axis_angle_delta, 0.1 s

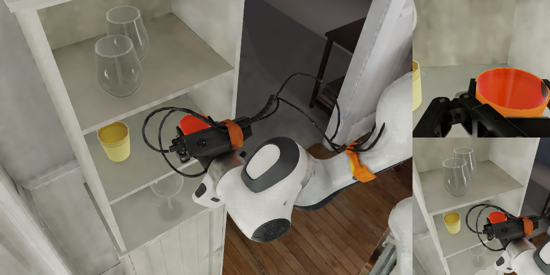R 567 92 366, 90 -39 -19, -40 -92 1, 75. Camera 146 513 981, 45 -50 -74, -74 -67 0

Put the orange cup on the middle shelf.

position: 4.8 -1.7 -3.0; rotation: -0.25 -0.94 0.22 2.1; gripper: 3.4
